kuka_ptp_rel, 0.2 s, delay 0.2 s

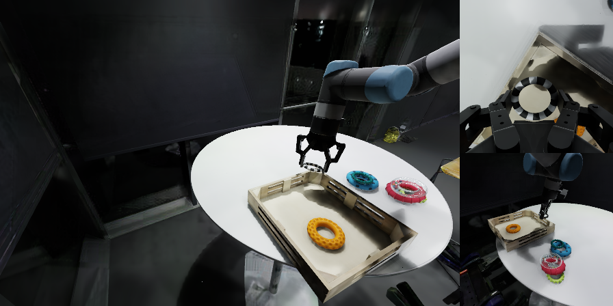R joints -190 -65 101 -119 -78 53, 589 87 101, -9 22 -97, -89 -45 -2, 57. Camera 292 558 430, 76 -43 -49, -50 -87 -2

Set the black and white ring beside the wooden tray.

PTP_REL {A1 0.34, A2 1.12, A3 -1.61, A4 -0.47, A5 -1.32, A6 -0.40}
GRIP(17.3)
